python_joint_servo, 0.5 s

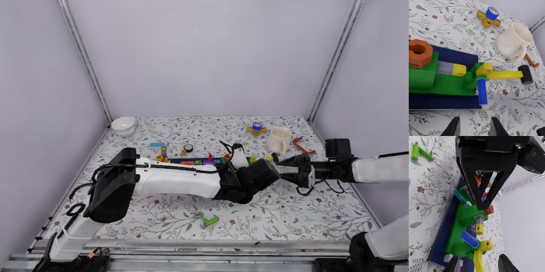R joints 0 83 29 6 -73 -107, 265 -236 140, 20 96 -22, 50 9 86, 36. L joints -75 134 109 -23 -45 -68, 266 -130 133, 81 -28 -51, -4 -90 43, 28. Camera -173 6 660, 77 2 -64, 1 -100 -2
right.servo_j([-0.003, 1.447, 0.515, 0.108, -1.278, -1.867])
right.gripper.move(0.036)
left.servo_j([-1.301, 2.336, 1.907, -0.404, -0.783, -1.182])
left.gripper.move(0.028)

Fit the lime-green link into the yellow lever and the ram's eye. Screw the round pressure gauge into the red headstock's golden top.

right.servo_j([0.180, 1.468, 0.595, -0.046, -1.202, -1.650])
left.servo_j([-1.084, 2.071, 1.746, -0.484, -0.483, -0.814])
left.gripper.move(0.068)
